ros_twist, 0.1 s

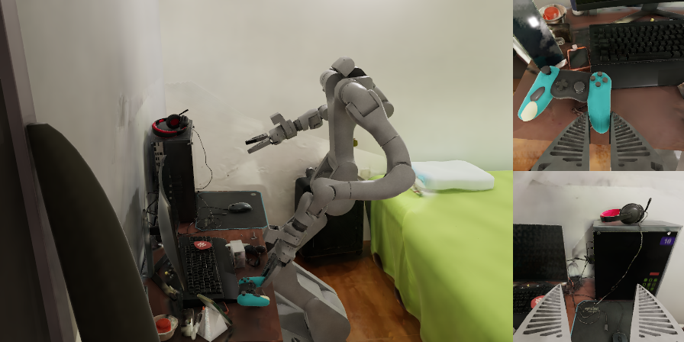R 353 -267 380, 92 -2 -39, -1 -100 3, 119. L 362 387 71, 50 2 -87, 2 -100 -1, 34. Camera 549 1780 1007, -11 -93 -34, -99 11 0

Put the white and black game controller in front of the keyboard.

right_twist: {linear: {x: 0.000, y: 0.000, z: 0.000}, angular: {x: 0.00, y: 0.00, z: 0.00}}
right_gripper: {position: 0.119}
left_twist: {linear: {x: -0.013, y: -0.136, z: -0.008}, angular: {x: 0.00, y: 0.00, z: 0.14}}
left_gripper: {position: 0.000}
